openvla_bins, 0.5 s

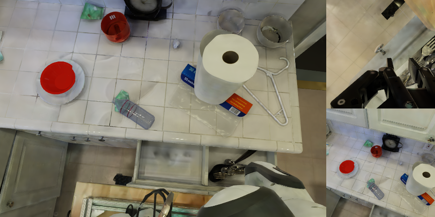R 334 364 814, -5 27 96, -63 -75 18, 29. Camera 860, 0 -26 -97

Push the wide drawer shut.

126 153 150 131 118 78 88
